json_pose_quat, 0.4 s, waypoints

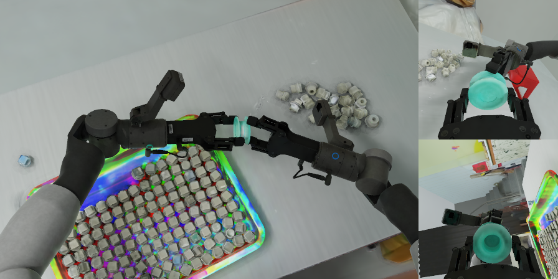R 475 -113 186, 48 87 3, -21 15 -97, 56. L 478 -83 191, -8 -99 -15, -90 1 43, 56. Camera 108 33 1162, 35 -6 -94, -17 -99 0
{"right": {"position": [0.475, -0.113, 0.186], "rotation": [0.714, -0.645, 0.258, -0.089], "gripper": 0.056}, "left": {"position": [0.478, -0.083, 0.191], "rotation": [0.567, 0.624, -0.428, 0.325], "gripper": 0.056}}

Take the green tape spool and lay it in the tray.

{"right": {"position": [0.475, -0.114, 0.185], "rotation": [0.712, -0.647, 0.258, -0.089], "gripper": 0.072}, "left": {"rotation": [0.566, 0.624, -0.428, 0.326], "gripper": 0.015}}
